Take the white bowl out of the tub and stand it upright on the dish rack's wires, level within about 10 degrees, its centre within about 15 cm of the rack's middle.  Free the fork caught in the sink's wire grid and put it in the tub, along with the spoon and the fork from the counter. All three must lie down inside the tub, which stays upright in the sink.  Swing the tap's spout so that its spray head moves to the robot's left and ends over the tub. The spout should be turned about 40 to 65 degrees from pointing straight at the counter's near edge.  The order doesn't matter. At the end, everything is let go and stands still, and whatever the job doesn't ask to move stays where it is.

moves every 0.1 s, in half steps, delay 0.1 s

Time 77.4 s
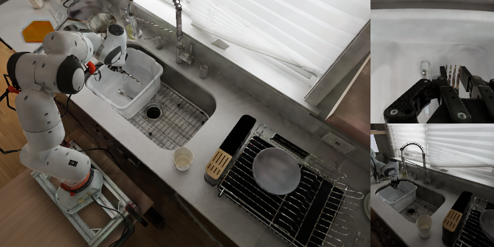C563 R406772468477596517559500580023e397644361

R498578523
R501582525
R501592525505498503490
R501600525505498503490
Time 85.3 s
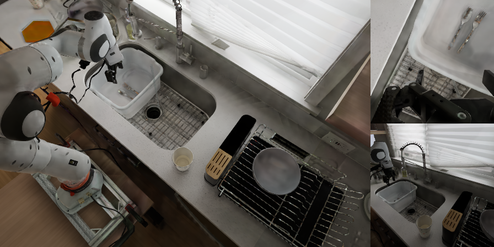C563 R421731424500600500518500598084e387626316

hold
hold
hold
hold
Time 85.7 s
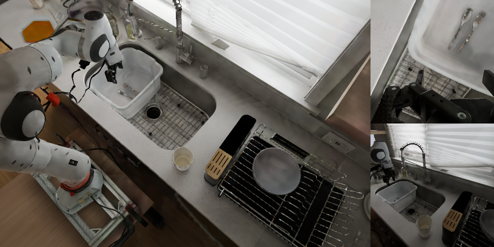C563 R421731424500600500518500598084e387626316

done
